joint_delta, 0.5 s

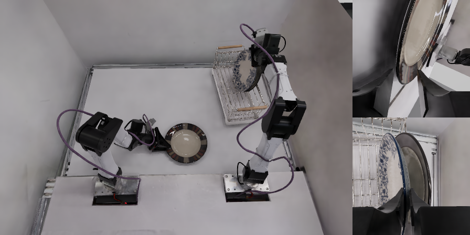R joints -7 111 106 -29 1 -16, 548 -382 273, 81 -11 -57, 3 -97 24, 8. L joints -23 102 19 35 47 -52, 186 71 35, 13 -86 -50, 12 -49 86, 36. Camera -164 30 976, 48 -1 -87, -2 -100 0

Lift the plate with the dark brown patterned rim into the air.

R493488465534492501492 L480530516545474470501
